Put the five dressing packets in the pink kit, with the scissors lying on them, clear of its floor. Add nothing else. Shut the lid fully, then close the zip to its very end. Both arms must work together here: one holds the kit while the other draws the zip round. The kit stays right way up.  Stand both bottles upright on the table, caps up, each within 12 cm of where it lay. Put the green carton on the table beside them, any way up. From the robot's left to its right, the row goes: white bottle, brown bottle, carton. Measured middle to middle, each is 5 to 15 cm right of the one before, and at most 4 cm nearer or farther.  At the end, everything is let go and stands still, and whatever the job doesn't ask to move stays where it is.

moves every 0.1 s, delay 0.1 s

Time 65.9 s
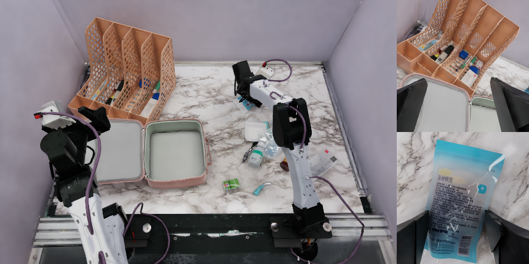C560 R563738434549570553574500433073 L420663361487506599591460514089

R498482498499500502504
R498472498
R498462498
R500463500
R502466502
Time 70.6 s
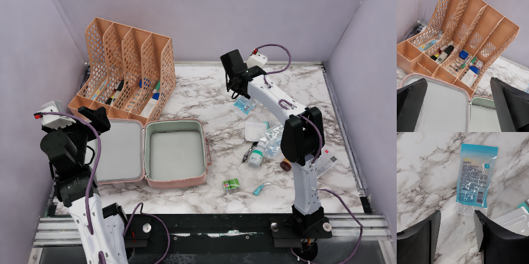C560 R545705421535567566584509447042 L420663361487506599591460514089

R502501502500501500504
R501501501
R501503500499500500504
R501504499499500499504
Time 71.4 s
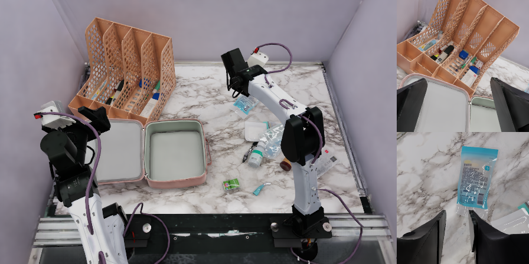C560 R545704421535567566584510446027 L420663361487506599591460514089

R500504499499500500504
R500504499
R500504499499500499504
R500504499499500499504
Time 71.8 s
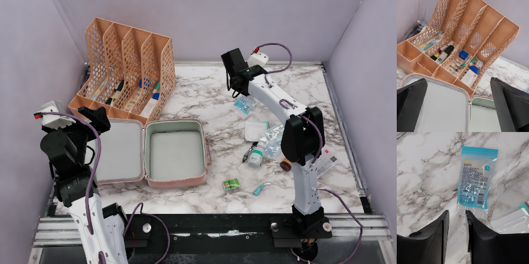C560 R545704421535567566584510446021 L420663361487506599591460514089

R500504499
R500504499499500499504
R500504499499500499504
R500503499
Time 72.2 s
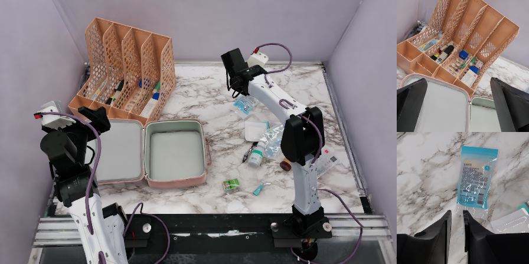C560 R545704421535567566584510446012 L420663361487506599591460514089

R501502499499500500504
R501501499500500500504
hold
R500500499500500500504
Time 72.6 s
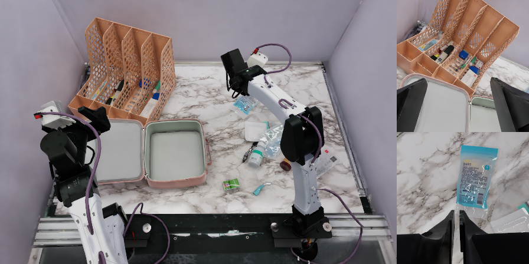C560 R545705421535567565584509446005 L420663361487506599591460514089

hold
R500498500500500500504
R500498500500500500504
hold
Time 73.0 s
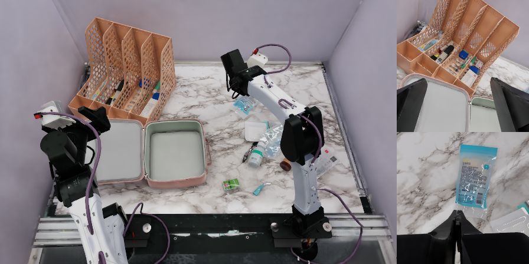C560 R545706421535567565584508446000 L420663361487506599591460514089

hold
R507511505498502500540
R514523509495504500540
R515527511494504500540
R517533513493505501540
R514530513493505502540
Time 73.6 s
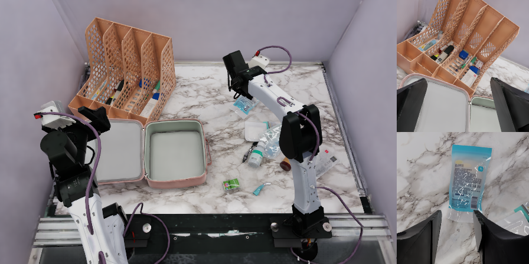C560 R551714423540570559581503442057 L420663361487506599591460514089

R509524513495505504532
R504515510497503505510
R502514507496502505505
R500512506496502505500
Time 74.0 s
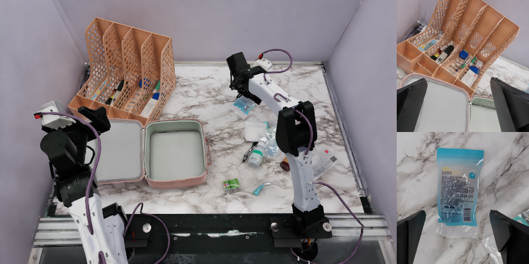C560 R556721426543572554579499438088 L420663361487506599591460514089

R499512507497502505500
R500514506497502505500
R501513503497501504500
R500510505497501505500
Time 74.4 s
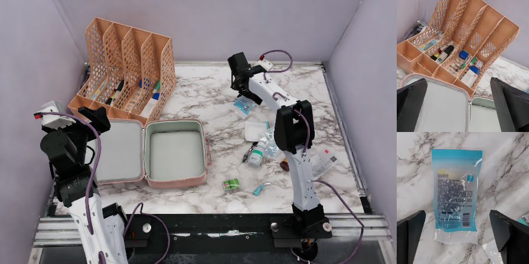C560 R557724427544574550577497436088 L420663361487506599591460514089

R499507506498501505500
R498507506498501505500
R498508504498501505500
R497506503498501504500
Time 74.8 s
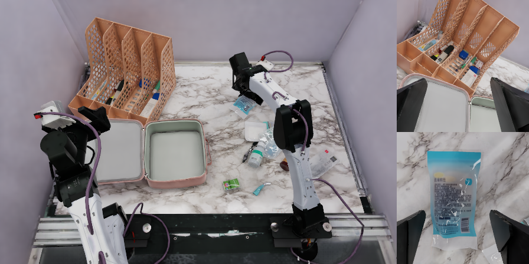C560 R559726428545575549576496435088 L420663361487506599591460514089

R496504502499500504500
R495501502500500504500
R495500502500500505500
R495500502500500505500
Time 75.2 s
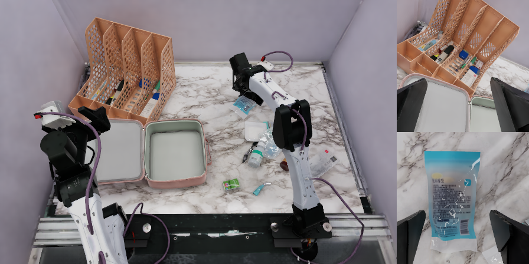C560 R559727428545575548576496435088 L420663361487506599591460514089

R495500502500500505500
R495500502500500504500
R496500502
R498500501
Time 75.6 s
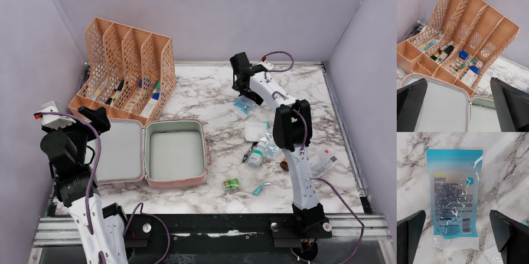C560 R558727429543577548576498435088 L420663361487506599591460514089

R499502500
R500503499
R501502499
hold
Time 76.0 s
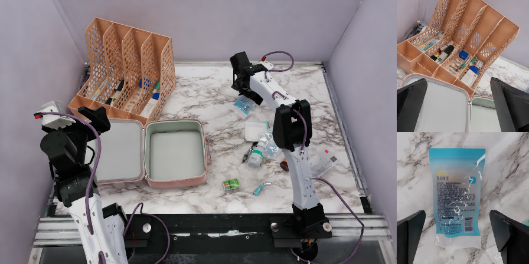C560 R557728429542578548576499435088 L420663361487506599591460514089

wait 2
R500510502
R499520504501500499500
R499526504
R499530503
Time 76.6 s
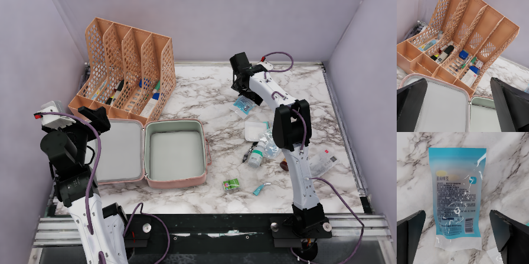C560 R557730429542577548576499435088 L420663361487506599591460514089

R500527501
R500521502
R500515503
R499513503
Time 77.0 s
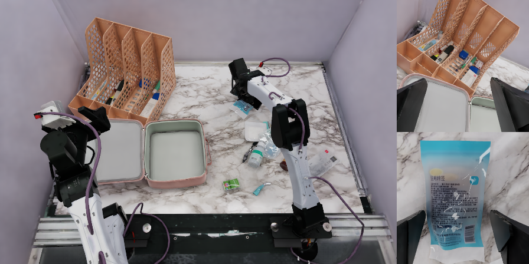C560 R557736429542578547576498435088 L420663361487506599591460514089

R500514502
R500515501
R501514500
R501511500
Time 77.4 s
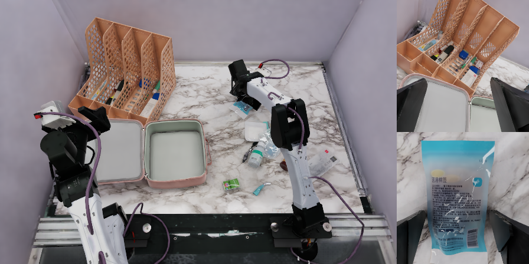C560 R557738430542577548576499435088 L420663361487506599591460514089

R501508499501500499494
R501507499500500499494
R501508499500500499488
R501508498500500499488
